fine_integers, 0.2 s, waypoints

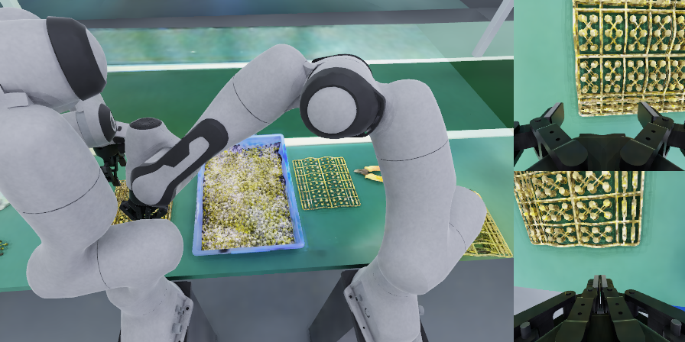R 202 343 105, -25 24 -94, -5 -97 -24, 1. L 409 460 87, -8 0 -100, -100 -1 8, 85. Camera -236 50 858, 63 -4 -77, -7 -100 0
20155,34287,10463,-28742,264,3682,116,40928,46018,8739,21839,-21730,-920,8498

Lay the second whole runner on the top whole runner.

20215,35707,8569,-28799,275,3466,22,40958,47486,7041,21691,-21948,-937,8494
